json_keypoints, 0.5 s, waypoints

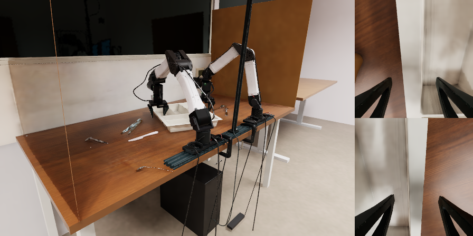R 307 -136 43, 9 -4 -99, -42 -91 0, 71. L 436 149 41, 9 -4 -100, -43 -90 0, 70. Camera -530 913 428, 69 -66 -31, -69 -72 0
{"right": {"points": [295.7, -131.4, 162.5, 325.8, -95.0, 43.2, 287.8, -177.2, 43.0]}, "left": {"points": [425.0, 153.8, 160.0, 416.4, 108.0, 40.5, 455.0, 189.8, 40.6]}}

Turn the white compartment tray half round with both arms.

{"right": {"points": [295.0, -130.7, 161.9, 322.0, -102.2, 42.7, 291.8, -169.1, 42.5]}, "left": {"points": [424.5, 153.7, 159.9, 420.5, 115.4, 40.4, 450.9, 182.5, 40.6]}}
